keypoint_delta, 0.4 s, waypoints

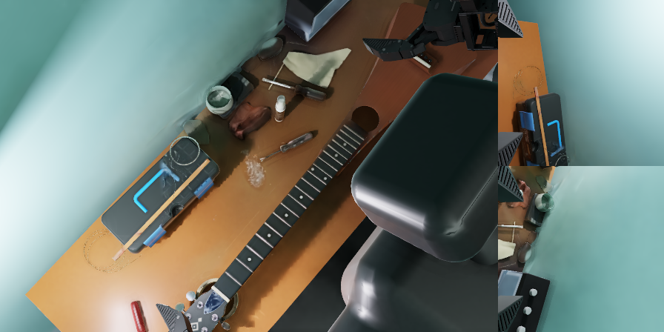R 217 840 479, -77 57 30, 38 2 93, 108. L -197 862 -59, -49 58 65, 79 0 61, 108. Camera 1117, 0 97 23, 100 0 0

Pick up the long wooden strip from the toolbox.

L476501531515529467535513526
